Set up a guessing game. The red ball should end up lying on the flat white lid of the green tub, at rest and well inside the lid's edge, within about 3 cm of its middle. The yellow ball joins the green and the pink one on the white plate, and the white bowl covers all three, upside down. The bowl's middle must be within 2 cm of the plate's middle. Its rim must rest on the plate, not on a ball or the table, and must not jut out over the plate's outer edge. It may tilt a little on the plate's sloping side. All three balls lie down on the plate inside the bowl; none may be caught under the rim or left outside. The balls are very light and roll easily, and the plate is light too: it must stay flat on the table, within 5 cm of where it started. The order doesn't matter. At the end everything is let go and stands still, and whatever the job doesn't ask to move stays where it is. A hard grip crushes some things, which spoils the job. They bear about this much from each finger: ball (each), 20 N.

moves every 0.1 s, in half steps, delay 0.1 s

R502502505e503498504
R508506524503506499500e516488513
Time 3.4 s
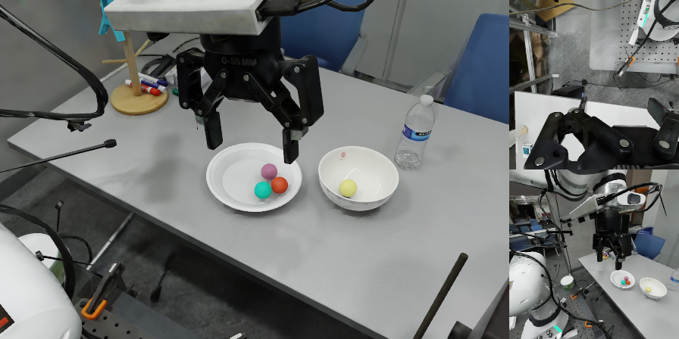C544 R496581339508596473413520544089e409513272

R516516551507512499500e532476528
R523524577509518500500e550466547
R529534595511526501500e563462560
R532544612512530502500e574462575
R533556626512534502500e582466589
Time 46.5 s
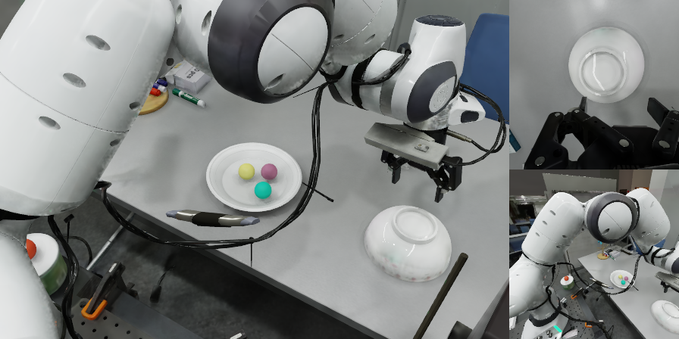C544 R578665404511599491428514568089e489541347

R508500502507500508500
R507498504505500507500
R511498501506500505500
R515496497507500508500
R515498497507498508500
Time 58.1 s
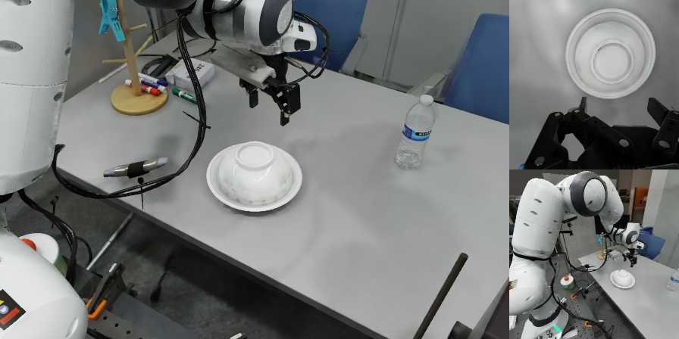C544 R504651449502600500428501569089e464526354

R499494502
R498506499
hold
hold
hold
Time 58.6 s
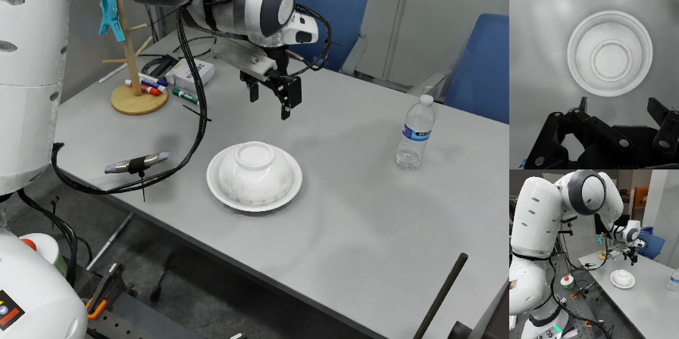C544 R504649449501600500428501569089e463525353

hold
hold
hold
hold
hold
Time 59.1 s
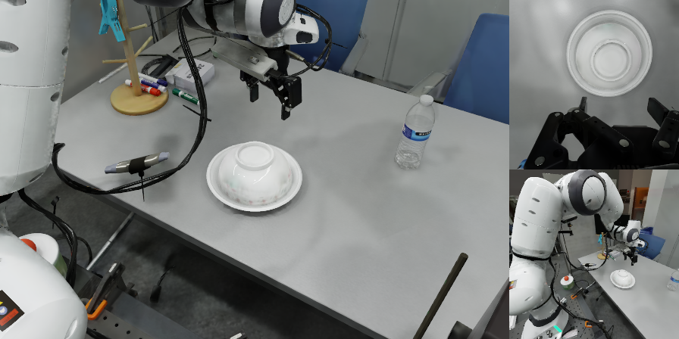C544 R504649449501600500427501569089e463525353

hold
hold
hold
hold
hold
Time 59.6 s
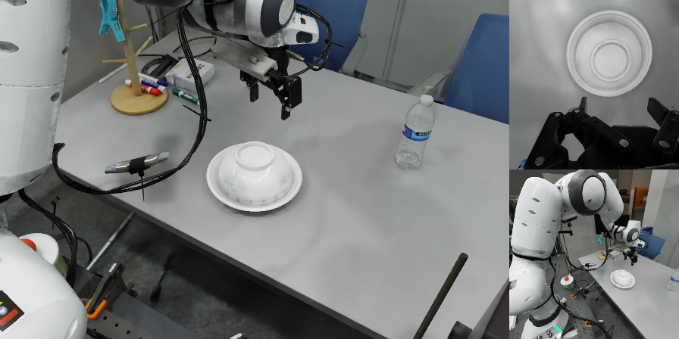C544 R504649450501600500427501569089e463525353

hold
hold
hold
hold
hold
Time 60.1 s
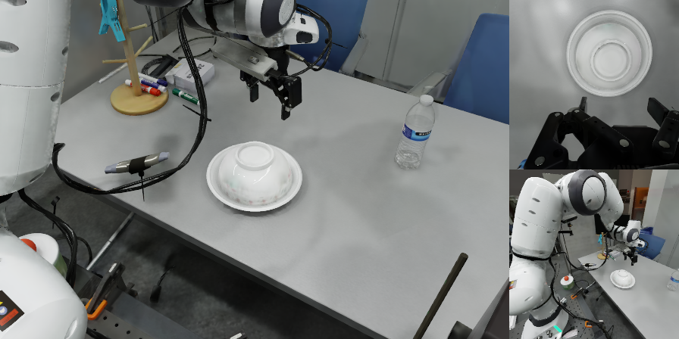C544 R504649449501600500427501569089e463525353

done
